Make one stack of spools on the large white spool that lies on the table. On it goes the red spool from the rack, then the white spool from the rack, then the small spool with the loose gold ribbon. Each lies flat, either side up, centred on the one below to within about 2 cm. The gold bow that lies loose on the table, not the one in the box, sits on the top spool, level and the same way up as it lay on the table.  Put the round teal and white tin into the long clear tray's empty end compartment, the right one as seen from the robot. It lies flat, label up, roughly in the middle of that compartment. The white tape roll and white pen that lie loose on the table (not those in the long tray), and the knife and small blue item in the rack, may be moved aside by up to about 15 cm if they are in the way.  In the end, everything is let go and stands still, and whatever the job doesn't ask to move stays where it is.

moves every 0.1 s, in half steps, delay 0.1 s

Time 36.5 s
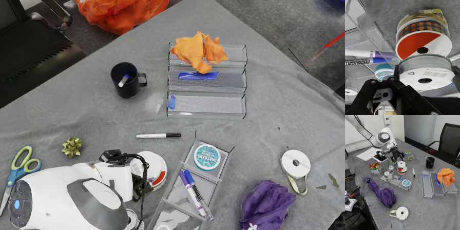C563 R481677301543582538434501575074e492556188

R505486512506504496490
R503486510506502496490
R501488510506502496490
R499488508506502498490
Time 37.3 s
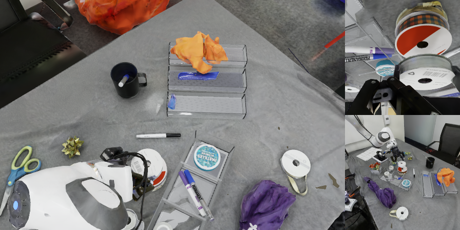C563 R482676302545580539435499576074e492556188

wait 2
R500522504
R500542506
R502560506
R497570508
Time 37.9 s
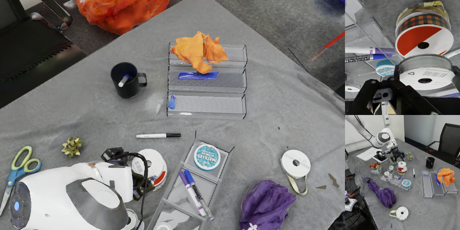C563 R483678302546579540435500576074e491557188

R493562510
R491550511
R489536509497498508490
R487526507497500508490
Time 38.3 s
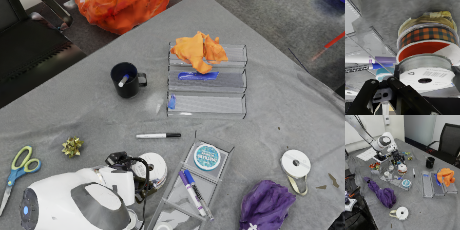C563 R484685302548578540435501576074e488562189

R486518505497500510490
R486516505497500510490
R488514503497500510490
R490514501497500510490
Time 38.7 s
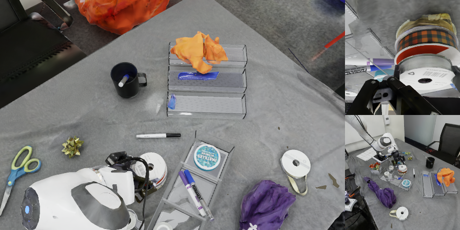C563 R483686303548578540435501576074e488564190

R490514501497500508490
R490514501497500508490
R492512501497500508490
R494508502
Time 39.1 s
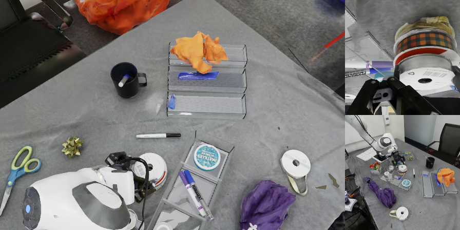C563 R483687303547579540436500576074e488564191

R498504502
hold
hold
hold
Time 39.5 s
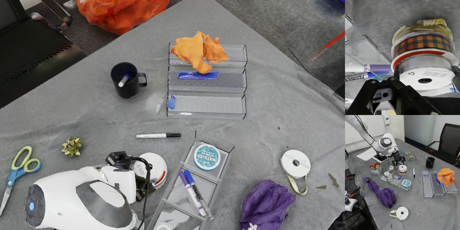C563 R482688303545580539436499577074e488564192

hold
hold
hold
R500498498500500500514
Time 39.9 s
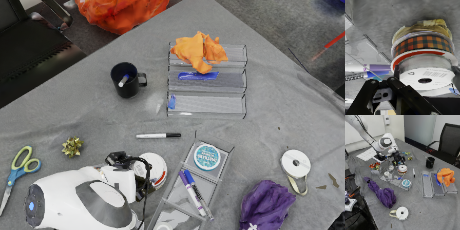C563 R482688303545580539435499576074e488564192

R500498498500500500514
R500498498500500500514
R500498498500500500508
hold
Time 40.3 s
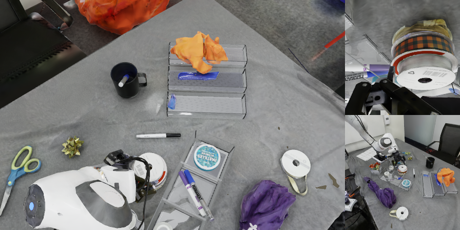C563 R482688303545580539435499576087e488564191

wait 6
R493482491
R485464485
R479438479
R482418471
R534406470490494499500
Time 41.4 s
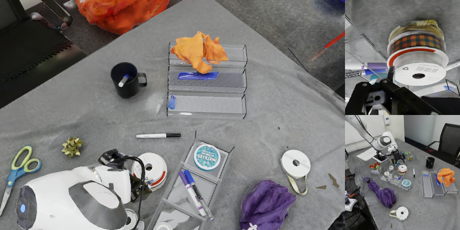C563 R478684303544580541434498575087e489561190

R586404474482486501500
R644410478476480504500
R674418482471476508500
R684436480467470514500
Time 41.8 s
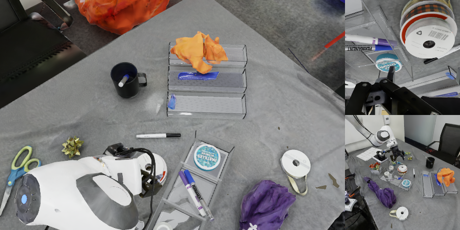C563 R488671303542583538430503571087e497550188

R682452476465468516500
R678470474467466520500
R670486475466464522500
R666504477468464524500
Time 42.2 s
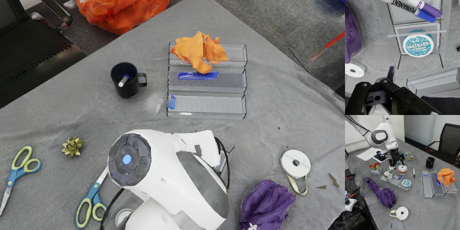C563 R514664304534589529421510561087e515537192

R664514481470466524500
R661526485472468524500
R659536489472468522500
R657552495474472522500
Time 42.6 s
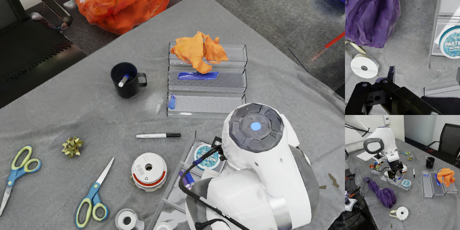C563 R545666302517597517410508543087e535532199

R655564496477474520500
R648580504479478517500
R642598510479482513500
R619602512481486509500
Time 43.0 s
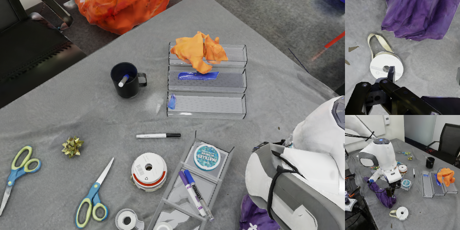C563 R570673300505599509405502531087e547535206

R601602513483490509500
R569584515487492507500
R549566513490494505500
R525544512492498503500
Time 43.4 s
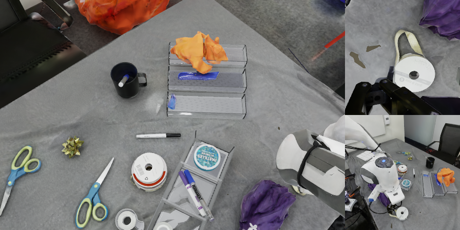C563 R586684301501600503403500525087e554542215

R509528509494500504500
R502518506494500504500
R500514502494502504500
R502514500494502502500
